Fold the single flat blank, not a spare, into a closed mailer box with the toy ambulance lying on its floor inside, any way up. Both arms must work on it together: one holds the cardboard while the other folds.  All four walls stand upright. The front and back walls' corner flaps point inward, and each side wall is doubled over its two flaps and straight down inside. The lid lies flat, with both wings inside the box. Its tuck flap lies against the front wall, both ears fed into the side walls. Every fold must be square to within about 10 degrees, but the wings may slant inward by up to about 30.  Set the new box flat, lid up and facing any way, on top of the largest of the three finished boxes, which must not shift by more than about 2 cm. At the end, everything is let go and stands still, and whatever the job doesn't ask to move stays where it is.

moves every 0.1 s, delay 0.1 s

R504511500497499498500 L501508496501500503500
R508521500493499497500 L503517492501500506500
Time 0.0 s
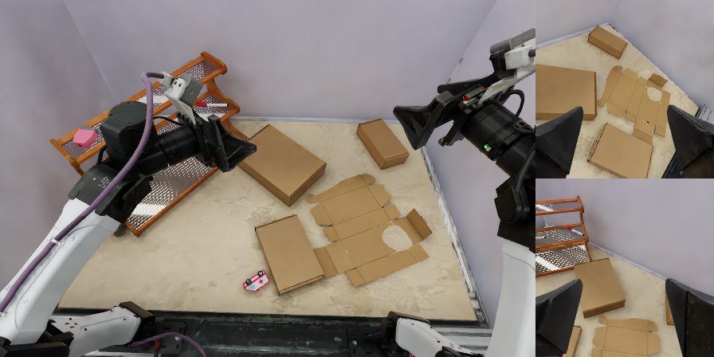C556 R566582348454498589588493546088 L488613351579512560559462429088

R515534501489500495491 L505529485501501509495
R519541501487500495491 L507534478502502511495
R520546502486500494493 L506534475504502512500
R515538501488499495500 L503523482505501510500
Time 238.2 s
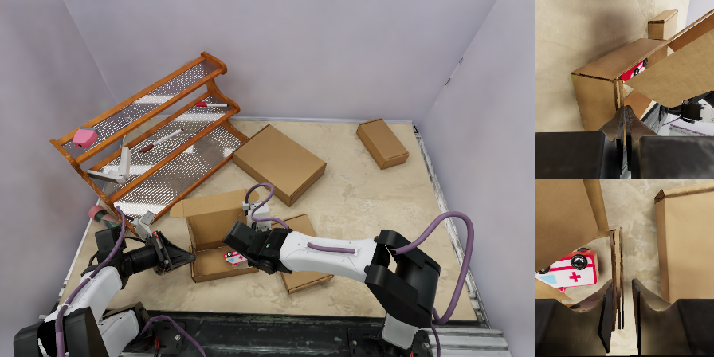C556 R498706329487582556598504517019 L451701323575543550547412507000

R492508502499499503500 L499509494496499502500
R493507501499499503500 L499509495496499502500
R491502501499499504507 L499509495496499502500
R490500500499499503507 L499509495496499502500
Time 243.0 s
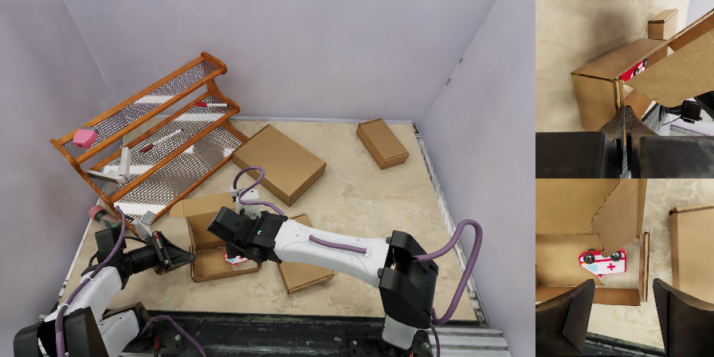C556 R490690329483581556598508518062 L451701323575543550547412507000

R496514524499499497500 L499509495496499502500
R499513520499499497500 L499509495496499502500
R499511515499498497500 L499509495496499502500
R501510509499498498500 L499509495496499502500
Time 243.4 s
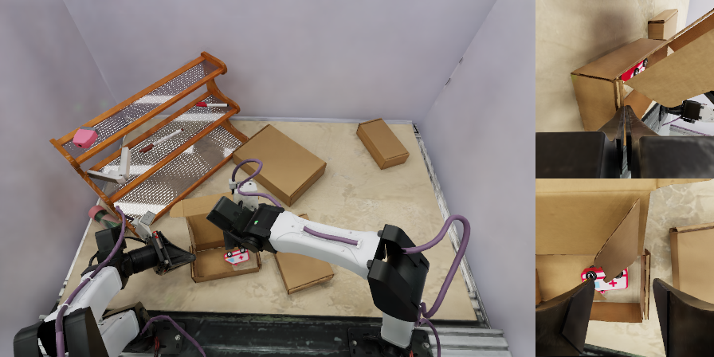C556 R489691335484581557598508517062 L451701323575543550547412507000

R503510505499498497500 L499509495496499502500
R508510503499498497500 L499509495496499502500
R513510502499498497500 L499509495496499502500
R517510501498498497500 L499509495496499502500
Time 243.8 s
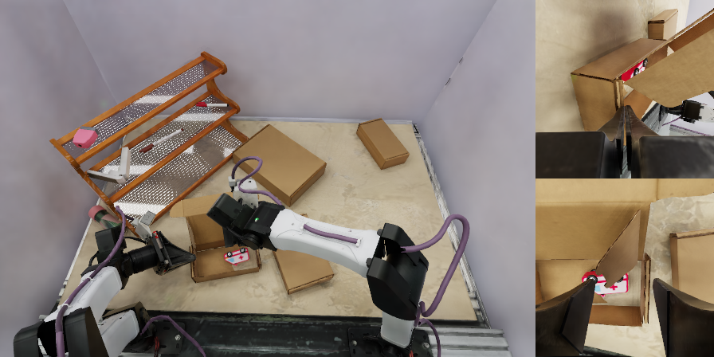C556 R488691336483580557598509517062 L451701323575543550547412507000

R521510499498499497500 L499509495496499502500
R522505499 L499509495496499502500
R520501498 L499509495496499502500
R519500499 L499509495496499502500
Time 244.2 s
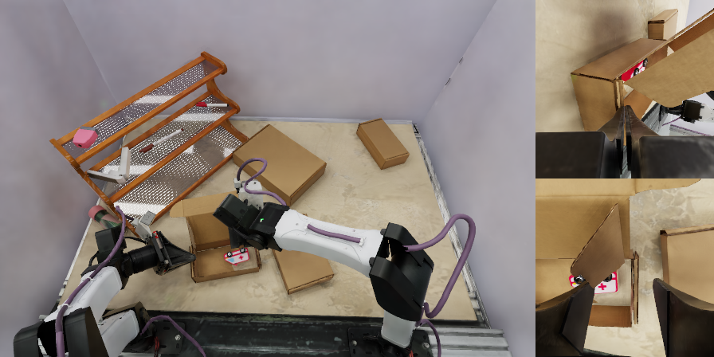C556 R493693336484582556598507517062 L451701323575543550547412507000

R517502499 L499509495496499502500
R516504499 L499509495496499502500
R516505499499498498500 L499509495496499502500
R516505499499498498500 L499509495496499502500
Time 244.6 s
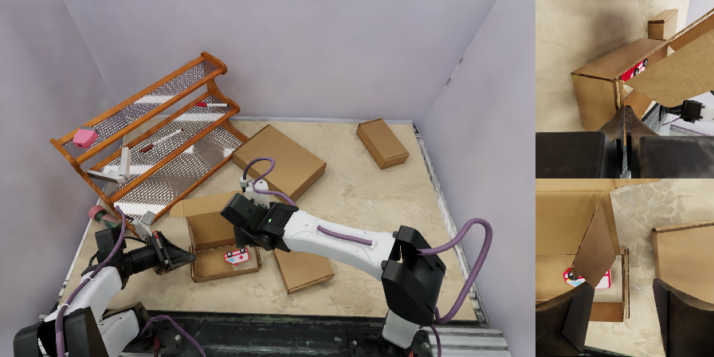C556 R496691336484581556598508517062 L451701323575543550547412507000

R515505499 L499509495496499502500
R513505499 L499509495496499502500
R511505499 L499509495496499502500
R509506499 L499509495496499502500
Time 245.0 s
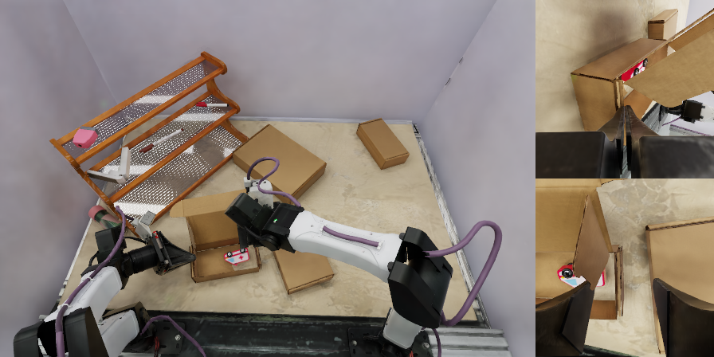C556 R498691336483581556598508517062 L451701323575543550547412507000

R509506499 L499509495496499502500
R509506499 L499509495496499502500
R508506499 L499509495496499502500
R507505499 L499509495496499502500
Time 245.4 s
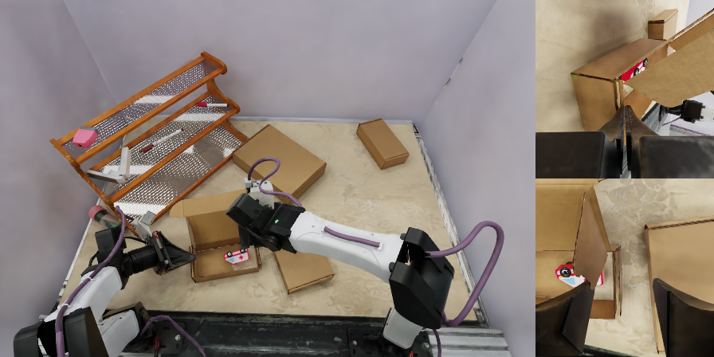C556 R499691335483581556598508518062 L451701323575543550547412507000

R504503500 L499509495496499502500
R502501500 L499509495496499502500
L499509495496499502500
L499509495496499502500
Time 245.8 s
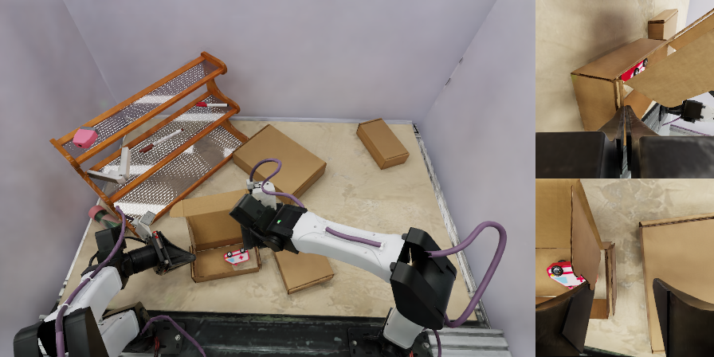C556 R500692335484582555598507518062 L451701323575543550547412507000

L499509495496499502500
L499509495496499502500
L499509495496499502500
L499509495496499502500
R499500498 L499509495496499502500
R498500495500501500500 L499509495496499502500
R499500487 L499509495496499502500
R500500480 L499509495496499502500
R502500476 L499509495496499502500
R503500476 L499509495496499502500
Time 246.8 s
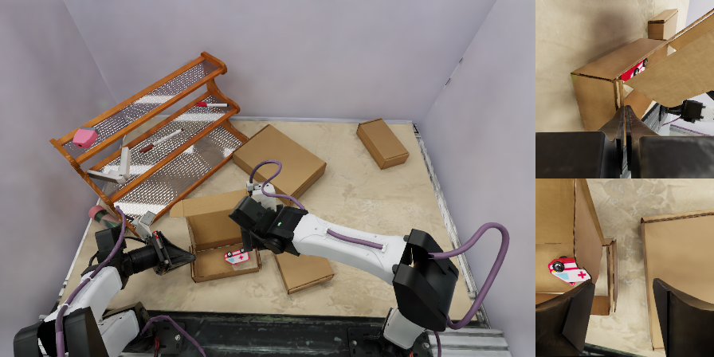C556 R500692333483582555598508519062 L451701323575543550547412507000

R504501484500502500500 L499509495496499502500
R505502492500502501500 L499509495496499502500
R509501499498501507490 L499509495496499502500
R511499504496500514490 L499509495496499502500
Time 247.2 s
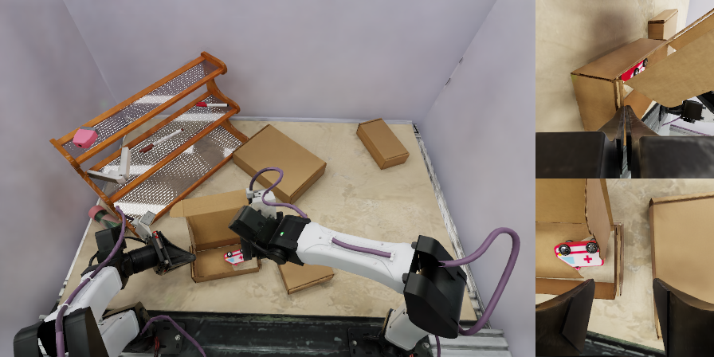C556 R500692328480582554597510521061 L451701323575543550547412507000

R514496508493500521480 L499509495496499502500
R515492513492499525487 L499509495496499502500
R510491513492497527479 L499509495496499502500
R506493511493495528487 L499509495496499502500
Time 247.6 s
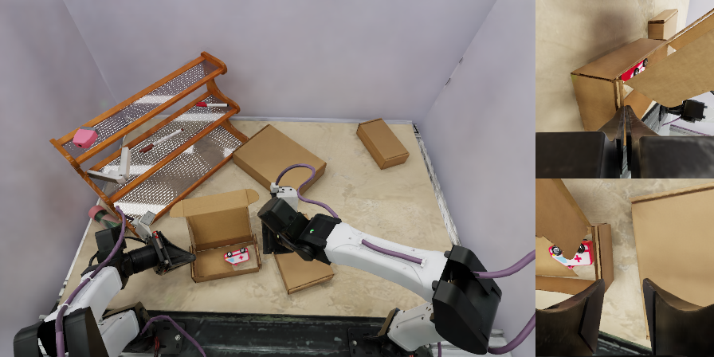C556 R508691331469580551595528515040 L451701323575543550547412507000

R496496511493494529483 L499509495496499502500
R488497512493493529491 L499509495496499502500
R480496514494493530486 L499509495496499502500
R478496515494493530491 L499509495496499502500
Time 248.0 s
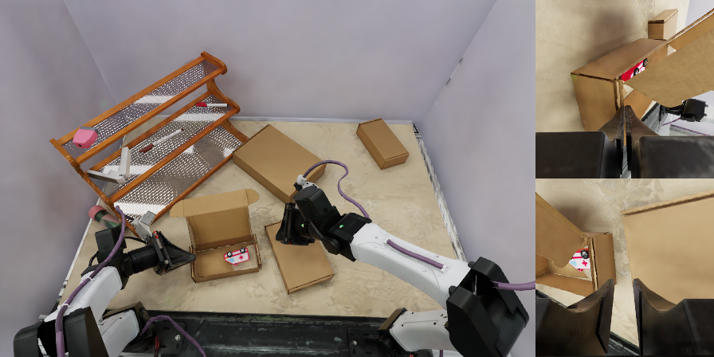C556 R513692336450573547585551511021 L451701323575543550547412507000

R477498515494493530488 L499509495496499502500
R478501515492494530493 L499509495496499502500
R477501517492494530488 L499509495496499502500
R476499519492494531493 L499509495496499502500
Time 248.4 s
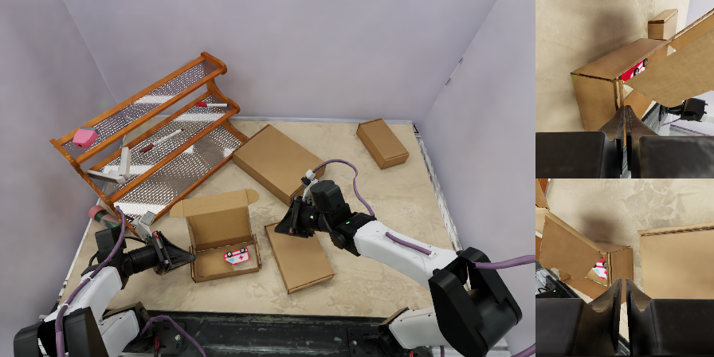C556 R510693341432559543569572510004 L451701323575543550547412507000

R471501526493494531500 L499509495496499502500
R467504529492493530500 L499509495496499502500
R468506528493494526500 L499509495496499502500
R470502527494495522500 L499509495496499502500
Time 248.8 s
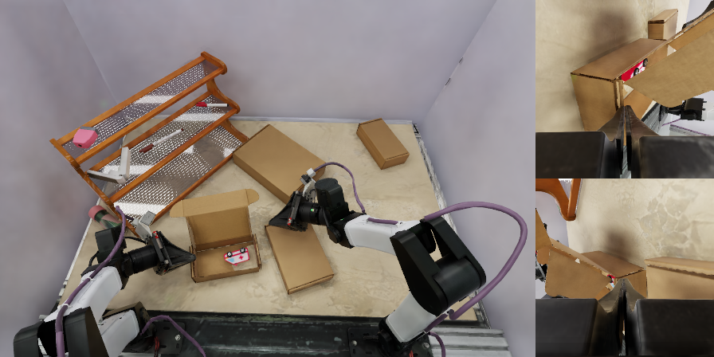C556 R505700349419545537550587503000 L451701323575543550547412507000

R471491521499497517500 L499509495496499502500
R472487514502498512500 L499509495496499502500
R471490505502498507500 L499509495496499502500
R471495501501498505500 L499509495496499502500
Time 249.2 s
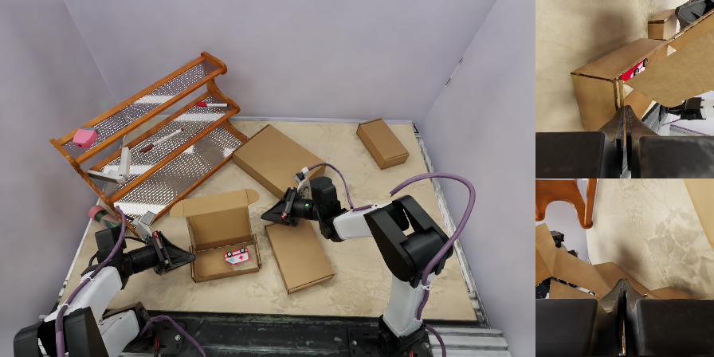C556 R500701355414535536538593501000 L451701323575543550547412507000

R471499499500498503500 L499509495496499502500
R477503501 L499509495496499502500
R481504503 L499509495496499502500
R483503505 L499509495496499502500
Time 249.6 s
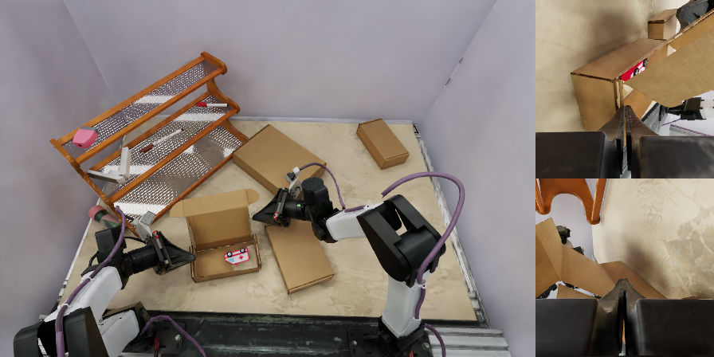C556 R493700353412533533536593502000 L451701323575543550547412507000

R482503504 L499509495496499502500
R482503503 L499509495496499502500
R483503503 L499509495496499502500
R485504503 L499509495496499502500
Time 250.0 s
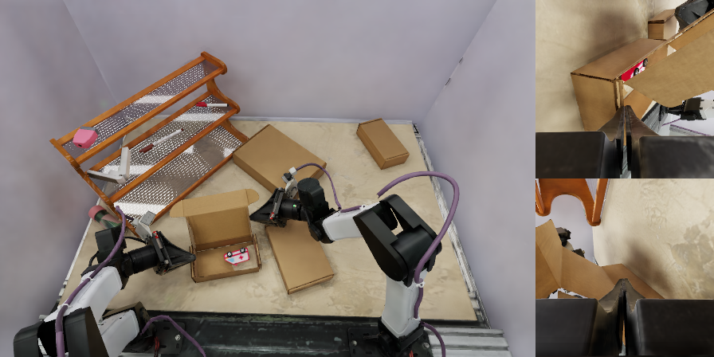C556 R491700353412533534536593502000 L451701323575543550547412507000

R487504503499500501500 L499509495496499502500
R489503504 L499509495496499502500
R490503504 L499509495496499502500
R491503504 L499509495496499502500
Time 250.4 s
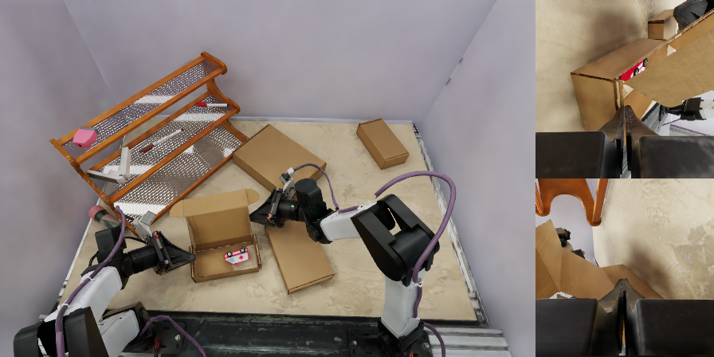C556 R490700353412533534536593502000 L451701323575543550547412507000

R491504503 L499509495496499502500
R491504503 L499509495496499502500
R492504502 L499509495496499502500
R495502501 L499509495496499502500
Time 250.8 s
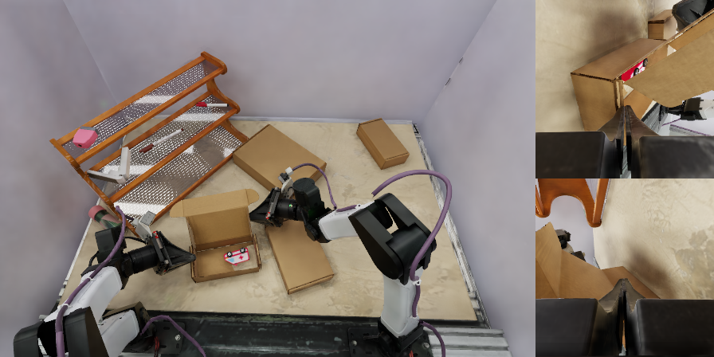C556 R488701353412533533535594502000 L451701323575543550547412507000

R498499501 L499509495496499502500
R500497502 L499509495496499502500
R500498502 L499509495496499502500
L499509495496499502500
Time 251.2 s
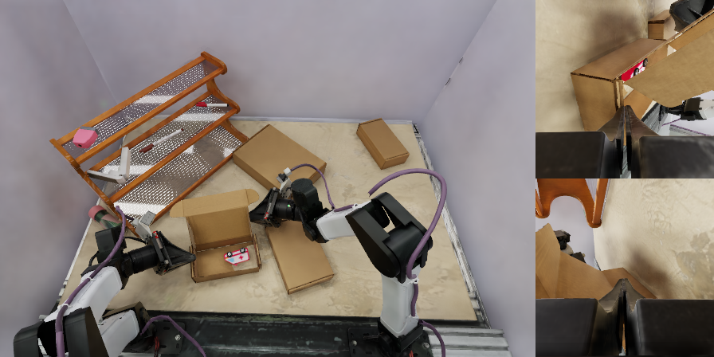C556 R487701353411532533535594501000 L451701323575543550547412507000

L499509495496499502500
L499509495496499502500
L499509495496499502500
R501498498 L499509495496499502500
R502496496 L499509495496499502500
R503491492 L499509495496499502500
R504485487499500499500 L499509495496499502500
R506482480499498498500 L499509495496499502500
R507480472498497497500 L499509495496499502500
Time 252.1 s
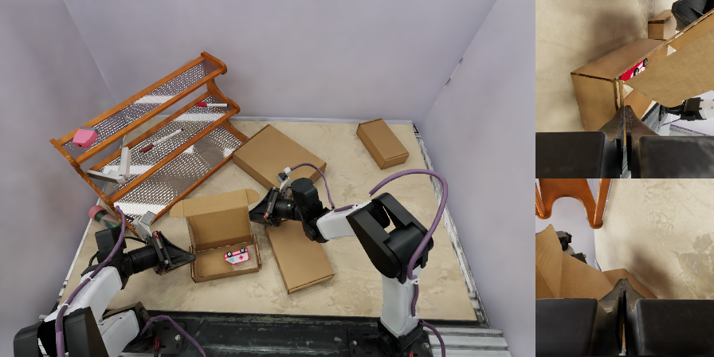C556 R487699353411532534535594502000 L451701323575543550547412507000

R508485467496493495500 L499509495496499502500
R509493463494490493500 L499509495496499502500
R508500460493487492500 L499509495496499502500
R507503457493484491500 L499509495496499502500
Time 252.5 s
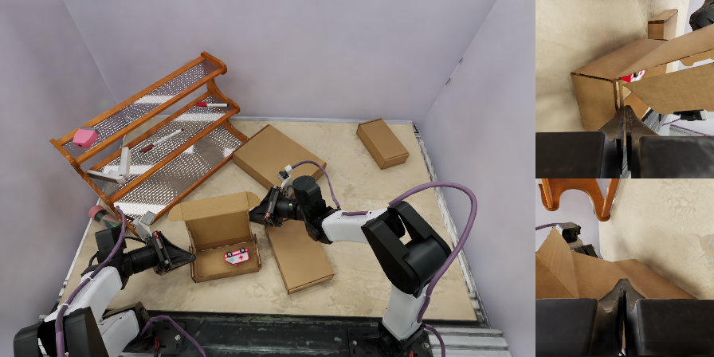C556 R488693349412534532536593502000 L451701323575543550547412507000

R506504462494485493500 L499509495496499502500
R505504464494485494500 L499509495496499502500
R504501467495486495500 L499509495496499502500
R503498470496486496500 L499509495496499502500
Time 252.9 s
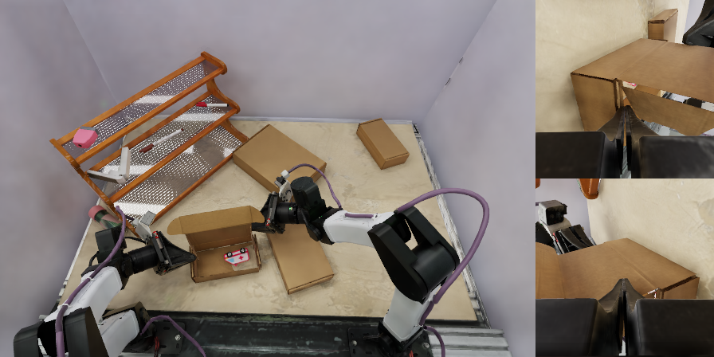C556 R489695342412541522542591500000 L451701323575543550547412507000

R502495473498487497500 L499509495496499502500
R502495474498487497500 L499509495496499502500
R502496474498488498500 L499509495496499502500
R502496474497488498500 L499509495496499502500
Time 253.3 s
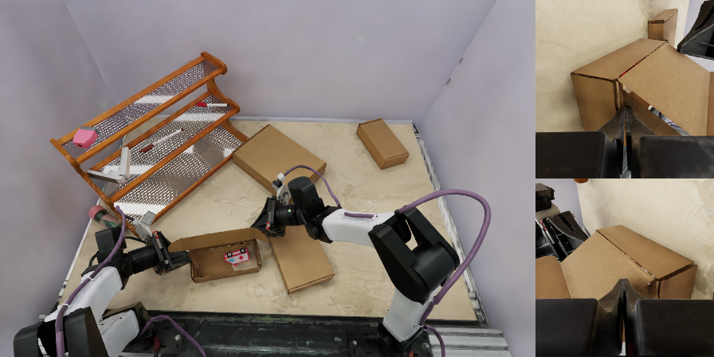C556 R489697339412545515546589501000 L451701323575543550547412507000

R502496476497488498500 L499509495496499502500
R501494480498490499500 L499509495496499502500
R501493483498492500500 L499509495496499502500
R501494485498493500500 L499509495496499502500
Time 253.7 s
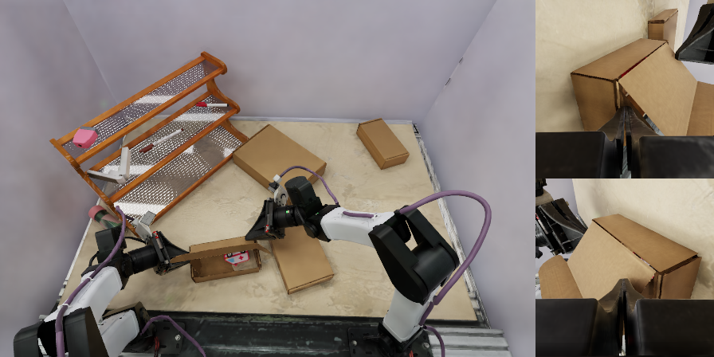C556 R489697336412547509547588502000 L451701323575543550547412507000

R502494486498494500500 L499509495496499502500
R502494487499494500500 L499509495496499502500
R502494487499494501500 L499509495496499502500
R502494487499495501500 L499509495496499502500
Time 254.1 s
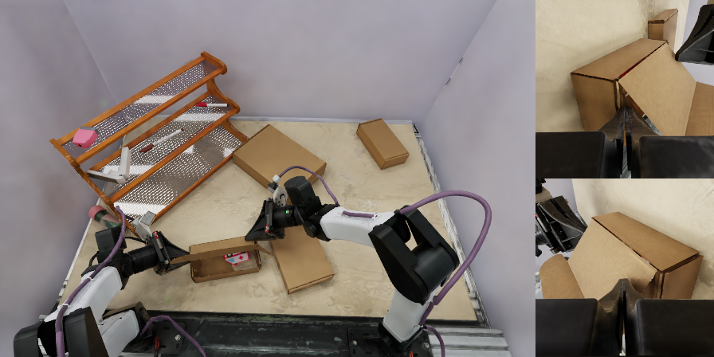C556 R489697335412547508548588502000 L451701323575543550547412507000

R502494488499495501500 L499509495496499502500
R501495491499497501500 L499509495496499502500
R501497495 L499509495496499502500
R501499498 L499509495496499502500
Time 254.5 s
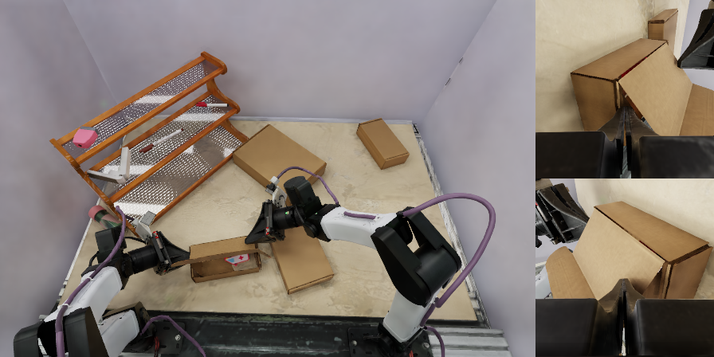C556 R488695333412547504547588504000 L451701323575543550547412507000

R501502500 L499509495496499502500
R501502501 L499509495496499502500
R501502501 L499509495496499502500
R501502501 L499509495496499502500
R501502501 L499509495496499502500
R501502501 L499509495496499502500
R501502501 L499509495496499502500
R501502501 L499509495496499502500
L499509495496499502500
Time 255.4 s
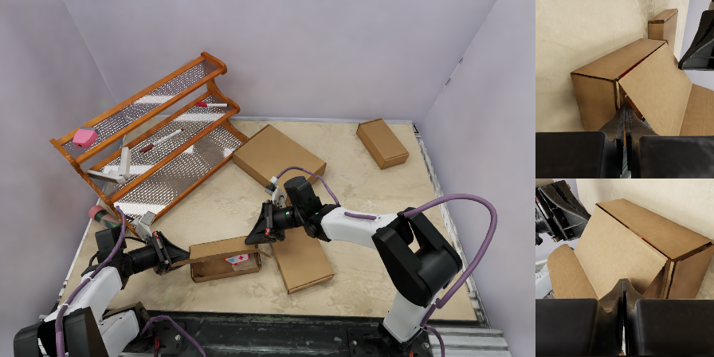C556 R488695332411546503546589504000 L451701323575543550547412507000

L499509495496499502500
L499509495496499502500
L499509495496499502500
L499509495496499502500
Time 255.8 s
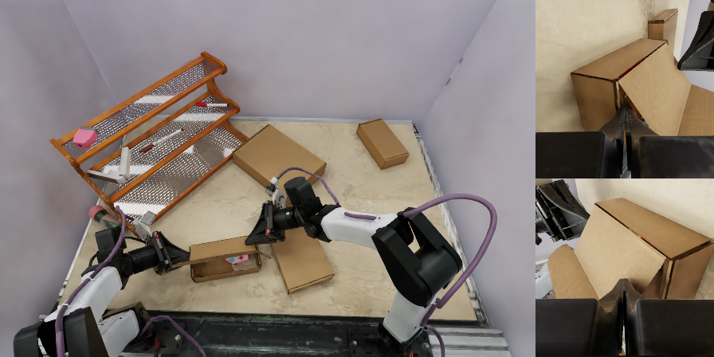C556 R489695332411546503547588503000 L451701323575543550547412506000

L499508495495499502500
L499506496495499502500
L500503497495499502500
L500500498495499502500
L499497498495499502500
L497495499495499502500
L496493499496499501500
L495492499
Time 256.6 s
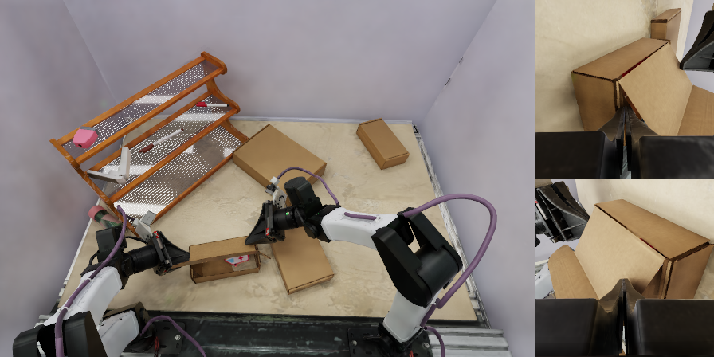C556 R489695332411546503547588504000 L451701322574546549548413508000

L496492499
L496492498500501500500
L492489496501502500500
L488486493501503500500
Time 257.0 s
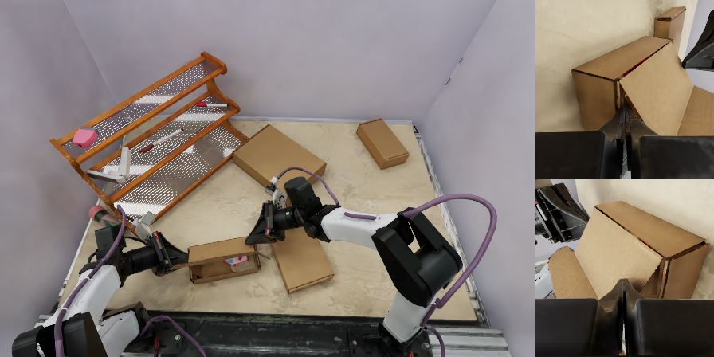C556 R489696332412546504547588504000 L450701321573548547549414512000

L479481491501503499500
L472476491502503498500
R500503496501500500500 L471473490502502501500
R501505492 L475471488502501504500
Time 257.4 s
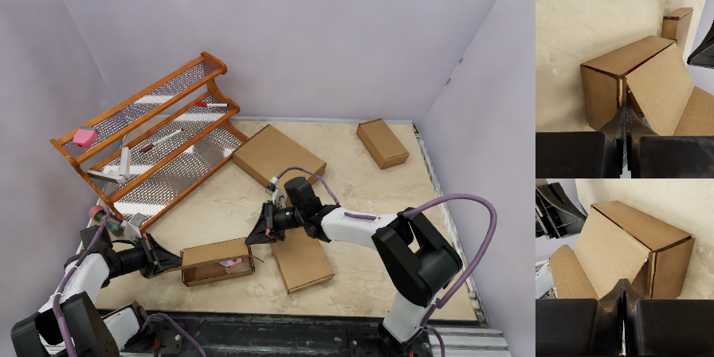C556 R489695332412546504547588504000 L444700320571552547552416516000

R503512489 L486471483503500512500
R502515488501500500500 L492472481501497517500
R501516490504502496500 L495473481501495521500
R501517492506505492500 L494474483499492522500
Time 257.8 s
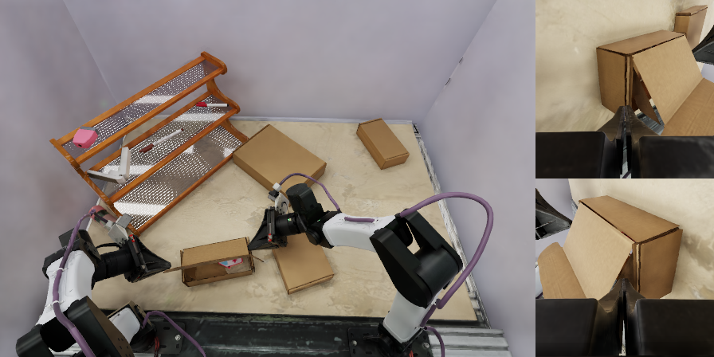C556 R490700329412548504548588503000 L436695315562562548564425515000

R501516494509508486500 L499480485495491521500
R502513496512510482500 L505486486491490520500
R502513495512510480500 L514490487491491520500
R505514495511509480500 L514491490492489518500
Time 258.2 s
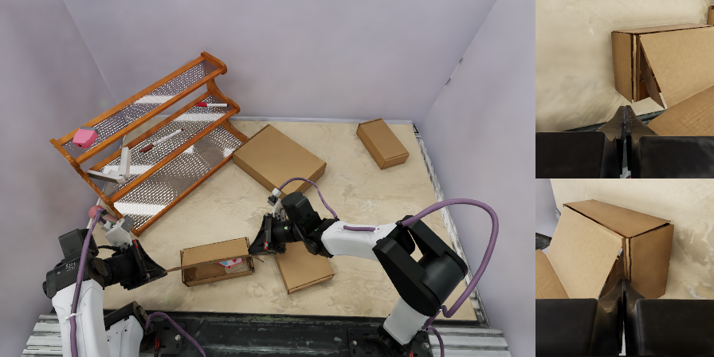C556 R489702327418556514557582506000 L437692309542577548582446516000

R507515497508507483500 L508490497495487513500
R507513499505505488500 L503489503497485509500
R506509500503503492500 L501486507500485506500
R505508500502501493500 L506484507503490503500
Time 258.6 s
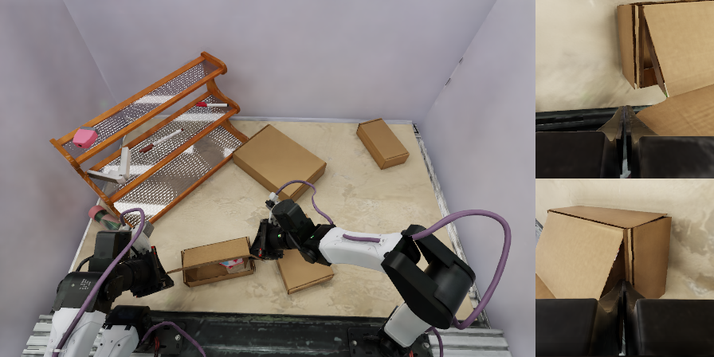C556 R489703325425563522566575508000 L441694303527587541591463518000

R505508498501500494500 L509483507504494501500
R504506497501499495500 L509484506503494500500
R503506497501499495500 L508483507503495499500
R503505496501499495500 L510483506503498497500
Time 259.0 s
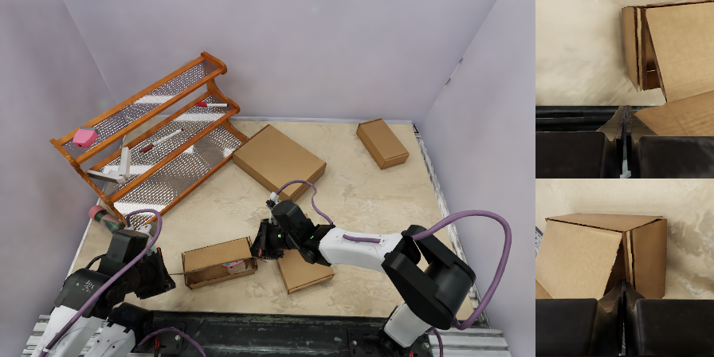C556 R490704326427564524567574508000 L442694303521589540593469519000

R503505496501499496500 L511483505503500495500
R503504497500499496500 L510483504503500495500
R502503498 L510483505504500494500
R502503498 L508483506503499494500
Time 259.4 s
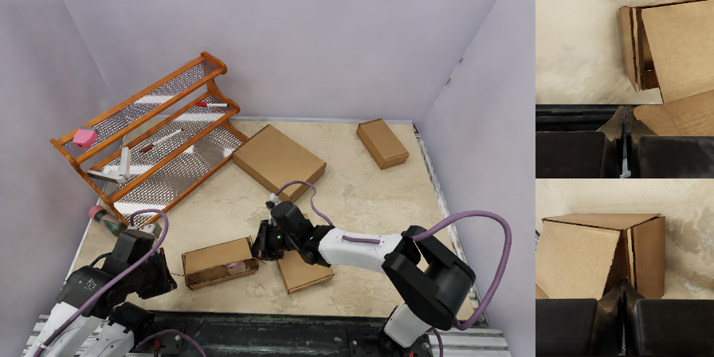C556 R490704325428565524568572508000 L443694302521589540594471517000

R501502499 L508484506503498494500
L508484506503498494500
L508483506504498494500
L507485505503498495500
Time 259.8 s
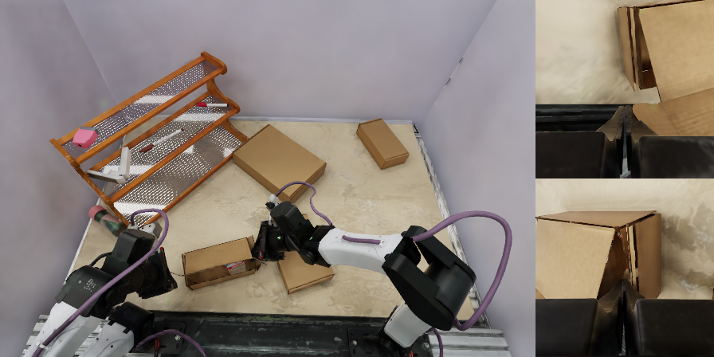C556 R491705325429567523570571509000 L444693303521589541594470518000

L506491503502499496500
R498499501 L504496500
R498498501 L503500499
R498498501 L502500499
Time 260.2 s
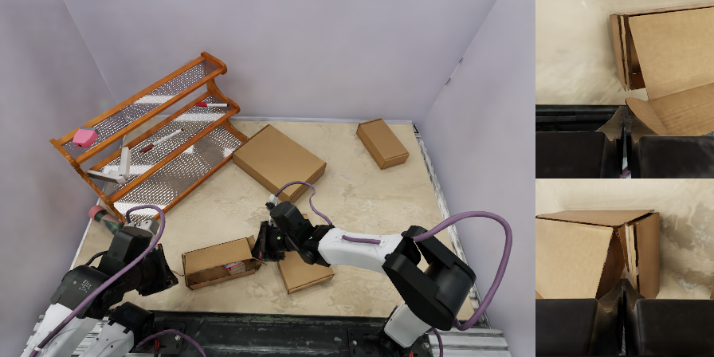C556 R491705324430567523571570509000 L445690304523587543592467519000

R498498501
R498498501
R498498501
R498498501
